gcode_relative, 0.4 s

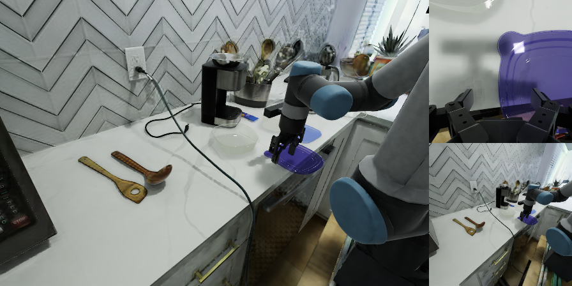R 353 -68 39, 0 -1 -100, -13 -99 1, 78. Camera 86 547 477, 58 -61 -54, -70 -71 5

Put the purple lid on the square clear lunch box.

G91 G1 X-0.5 Y-0.3 Z-7.7 A-0.1 B-0.1 C0.1 S26.2
